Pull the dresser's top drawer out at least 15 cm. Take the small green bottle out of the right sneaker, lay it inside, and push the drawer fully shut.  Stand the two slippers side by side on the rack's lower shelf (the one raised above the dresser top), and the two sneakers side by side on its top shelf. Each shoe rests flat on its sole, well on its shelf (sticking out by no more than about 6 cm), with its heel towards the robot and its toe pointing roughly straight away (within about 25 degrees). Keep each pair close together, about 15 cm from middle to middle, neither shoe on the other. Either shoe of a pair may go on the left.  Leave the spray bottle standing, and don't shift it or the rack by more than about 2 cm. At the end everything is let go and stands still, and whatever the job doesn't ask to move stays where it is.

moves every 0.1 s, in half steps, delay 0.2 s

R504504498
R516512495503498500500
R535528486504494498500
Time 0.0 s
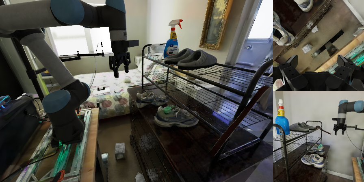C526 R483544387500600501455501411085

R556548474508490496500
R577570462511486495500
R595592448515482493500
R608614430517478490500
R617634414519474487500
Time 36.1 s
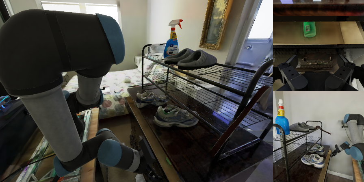C526 R524642328563575522533500405085

R536500511
R533500512
R530500510
R529498508
R524498508
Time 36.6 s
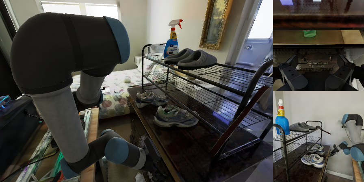C526 R529642330563575522533500405085

R523498506
R520498507
R518500506
R518500506
R516500505
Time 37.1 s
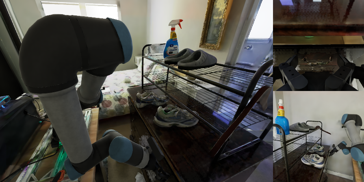C526 R532642331563575522533500405085

R516498505
R514498505
R512498504
R512498504
R512498504
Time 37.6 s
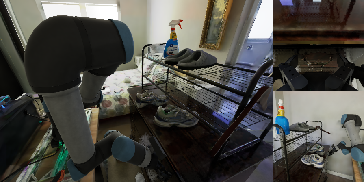C526 R534642331563575522533500405085

R512498504
R512498504
R512500504
R512500504
R512500504
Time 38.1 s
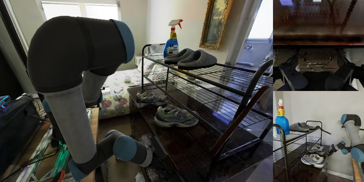C526 R536642332563575522533500405085

R510498503500500497500
R510498503
R509498501
R508498503
R506498502
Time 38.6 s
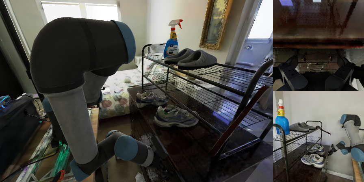C526 R537642332563575522532500405085

R506498502
R504498501
R504498501
R503498502
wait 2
R502498501
R504498501
